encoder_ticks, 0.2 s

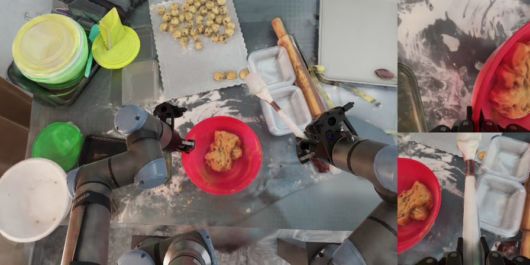R joints -46 -52 -140 -48 85 7, 353 -151 241, 41 29 -86, 58 -82 0, 22. L joints -71 -79 -138 -61 74 24, 351 181 88, -2 -31 -95, -7 -95 31, 7. Camera 145 55 1013, 28 9 -96, 3 -100 -8
1525,1454,453,1505,3021,2133,22,1244,1150,482,1353,2887,2325,7

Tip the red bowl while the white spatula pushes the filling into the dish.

1525,1454,453,1505,3021,2133,0,1243,1182,513,1295,2887,2324,0
